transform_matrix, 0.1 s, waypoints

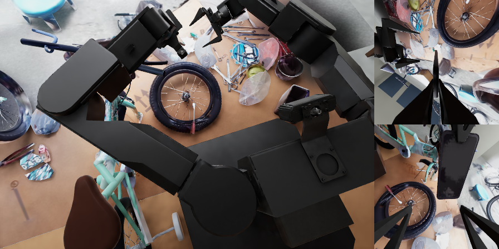R 580 28 457, -4 86 -51, 84 31 45, 95. L 545 150 537, 50 -34 -80, -19 86 -48, 10. Camera 36 256 1075, 29 -10 -95, -31 -95 0
right matrix: -0.548 0.835 -0.043 0.580 0.405 0.310 0.860 0.028 0.732 0.454 -0.508 0.457; gripper: 0.095
left matrix: -0.844 -0.185 0.504 0.545 -0.390 0.857 -0.338 0.150 -0.369 -0.482 -0.795 0.537; gripper: 0.010

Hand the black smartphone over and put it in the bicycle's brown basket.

right matrix: -0.548 0.835 -0.046 0.580 0.417 0.320 0.851 0.012 0.725 0.447 -0.524 0.465
left matrix: -0.840 -0.225 0.494 0.558 -0.416 0.851 -0.320 0.189 -0.349 -0.475 -0.808 0.559; gripper: 0.000
